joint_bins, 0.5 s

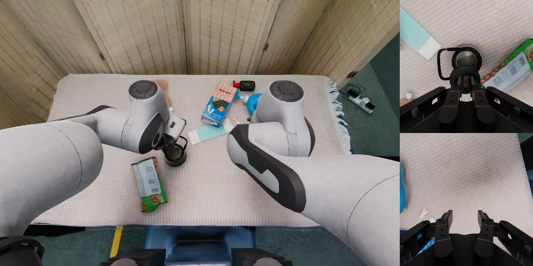R joints 3 -11 3 -150 1 139 73, 421 -208 189, 0 0 -100, -92 40 0, 45. L joints -13 5 -3 -140 1 145 53, 468 110 143, 0 0 -100, -90 43 0, 13. Camera 157 -29 870, 43 1 -90, -1 -100 -1

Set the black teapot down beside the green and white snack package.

128 128 128 128 128 128 128 136 122 144 125 121 131 152 116 0
